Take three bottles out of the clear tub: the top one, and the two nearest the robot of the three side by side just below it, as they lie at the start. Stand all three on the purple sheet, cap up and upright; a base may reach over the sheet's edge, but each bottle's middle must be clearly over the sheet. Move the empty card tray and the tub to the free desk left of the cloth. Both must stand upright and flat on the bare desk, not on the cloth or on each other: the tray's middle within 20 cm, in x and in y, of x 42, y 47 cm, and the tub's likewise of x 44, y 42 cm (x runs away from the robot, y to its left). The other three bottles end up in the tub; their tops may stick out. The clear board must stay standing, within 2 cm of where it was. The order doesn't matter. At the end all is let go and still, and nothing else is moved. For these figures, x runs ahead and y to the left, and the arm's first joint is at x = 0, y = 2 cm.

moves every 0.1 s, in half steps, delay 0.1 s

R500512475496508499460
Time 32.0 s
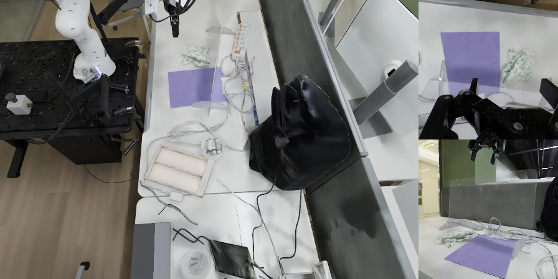C563 R468677470491597522490477597088e359590482

R499524450492518500460
R498542413484530498460
R498556384480540499460
R494570358474550497464
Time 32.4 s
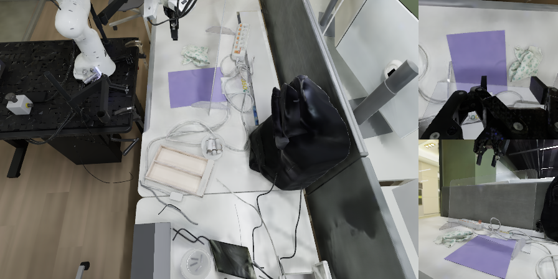C563 R469681461493598518501482598056e361590482

R493578345472556497474
R493582337470558496484
R493584337469558498494
R495584337469560498500
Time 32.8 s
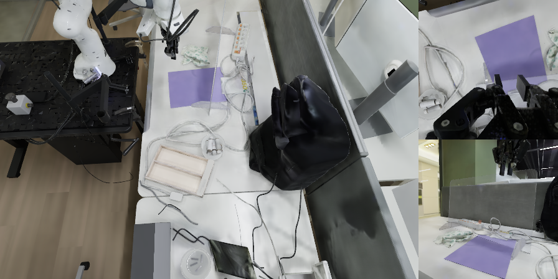C563 R468691437498600506529495596030e365590480

R497584338469560498500
R505588340470560496500
R510590343472560495500
R523596349475560491500
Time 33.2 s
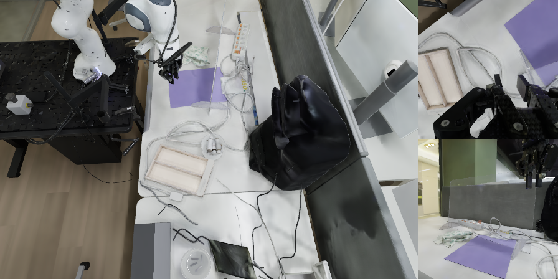C563 R468704414500600493556506582030e375593478

R535598352478560490500
R553600361480558489500
R566604368485558486500
R581610381489556480500
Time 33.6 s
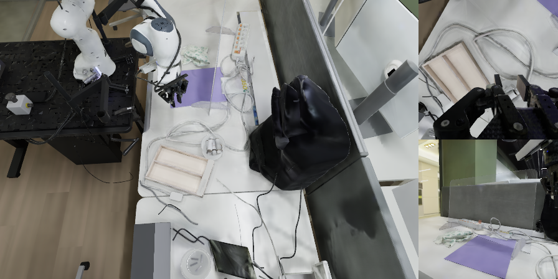C563 R472718395502598483578509562030e390599473

R588612387491554479500
R595614397494552476500
R603614407496550474500
R597602422498542477500
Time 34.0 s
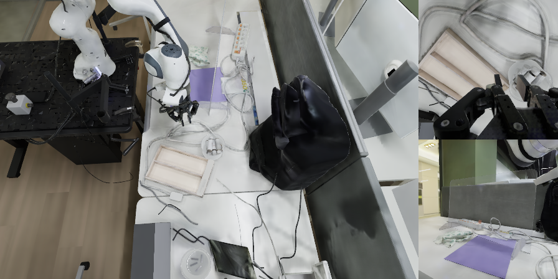C563 R483734381508597478592501539030e407610467

R588588434497536479500
R572568449499528481500
R558550460500522484500
R541528471501514488500
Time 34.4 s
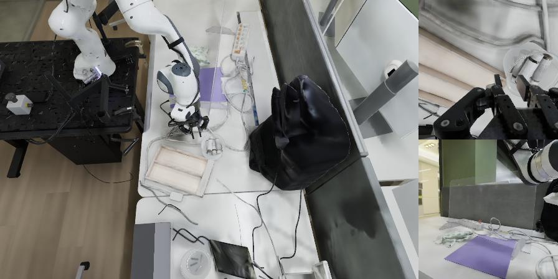C563 R493746374512596476597494525030e417621462

R526512480500508492500
R516502486500506494500
R512498493502504494500
R510500494502504494500
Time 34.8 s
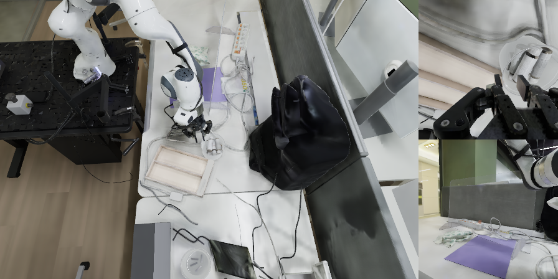C563 R496747372513596475597492522030e419625461

R507502496
R505502497
R503502497
hold
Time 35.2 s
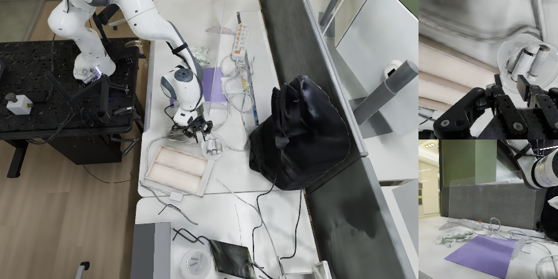C563 R496747372515596475597490521030e419625460

hold
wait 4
R500520494
R499538487
R499540487
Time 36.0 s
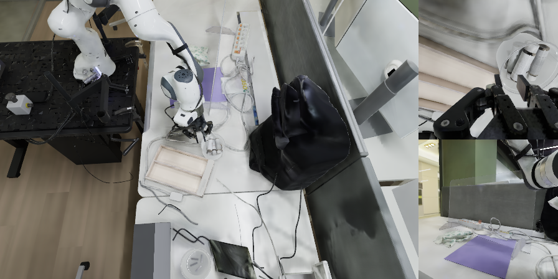C563 R497749371515596476597489520030e419626459

R502544484
R504538485
R507534487
R507524489
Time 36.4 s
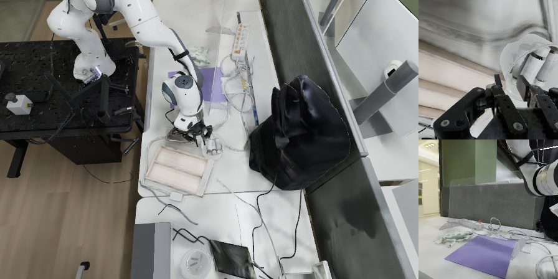C563 R496755369515596475598490519030e421630457

R506520491
R506516491
R506516493
R506518493
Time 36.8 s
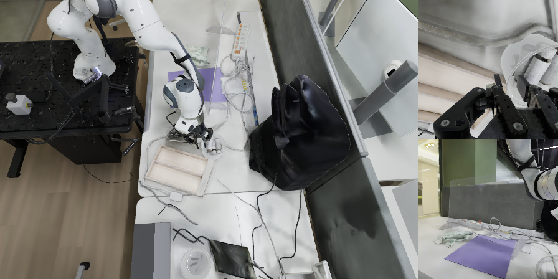C563 R497758369515596475598490519030e422633456

R504520493
R504516493
R503510495
R503504497
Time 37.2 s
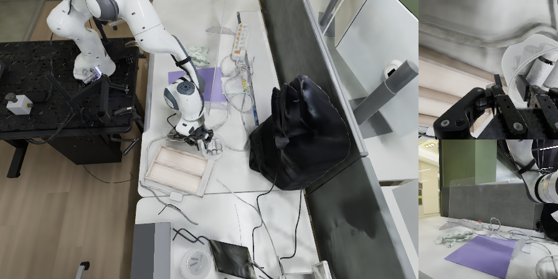C563 R497760368515596475598490519030e423635455

hold
hold
hold
hold
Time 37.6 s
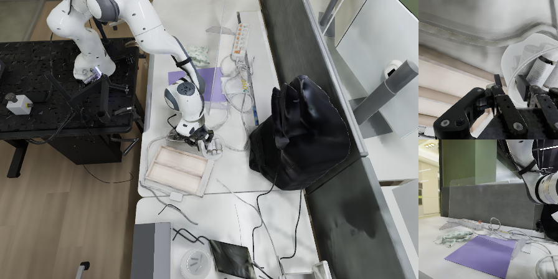C563 R498760368515596475597490520030e423635455

hold
hold
R499500502500498500470
R499500502500500500470
